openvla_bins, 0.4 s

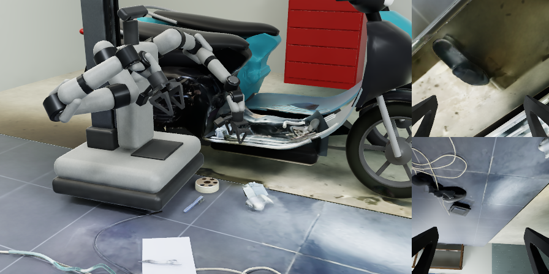R -99 -94 1515, 54 84 6, 36 -29 89, 89. L 137 0 2104, -4 89 45, -43 -43 79, 90. Camera 905, 0 -94 -34

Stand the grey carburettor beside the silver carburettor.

128 128 128 128 128 128 252 116 104 166 149 118 97 254
